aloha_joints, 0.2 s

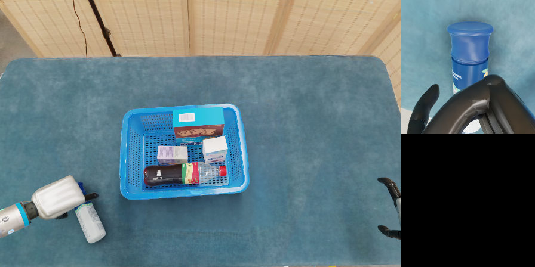R joints 3 -59 4 -98 -88 83 -12, 319 -436 187, 38 44 -82, 89 9 46, 102, tips -42 69 132, -47 155 128, -45 78 79, -57 79 65, -69 78 49. L joints -41 -73 23 -61 111 73 -10, 321 325 51, -22 -14 -96, 54 -84 0, 79, tips 19 80 131, 33 145 137, 36 77 86, 48 79 70, 62 79 57. Camera 214 -17 842, 39 1 -92, 2 -100 0
[-0.715, -1.267, 0.396, -1.064, 1.945, 1.269, -0.167, 0.79, 0.019, 0.080, 0.131, 0.033, 0.145, 0.137, 0.036, 0.077, 0.086, 0.048, 0.079, 0.070, 0.062, 0.079, 0.057, 0.048, -1.030, 0.072, -1.706, -1.532, 1.442, -0.211, 1.00, -0.042, 0.069, 0.132, -0.047, 0.155, 0.128, -0.045, 0.078, 0.079, -0.057, 0.079, 0.065, -0.069, 0.078, 0.049]

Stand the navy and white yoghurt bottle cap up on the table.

[-0.696, -1.318, 0.390, -1.013, 1.937, 1.264, -0.164, 0.84, 0.019, 0.080, 0.131, 0.033, 0.145, 0.137, 0.036, 0.077, 0.086, 0.048, 0.079, 0.070, 0.062, 0.079, 0.057, 0.048, -1.030, 0.072, -1.706, -1.532, 1.442, -0.211, 1.00, -0.042, 0.069, 0.132, -0.047, 0.155, 0.128, -0.045, 0.078, 0.079, -0.057, 0.079, 0.065, -0.069, 0.078, 0.049]
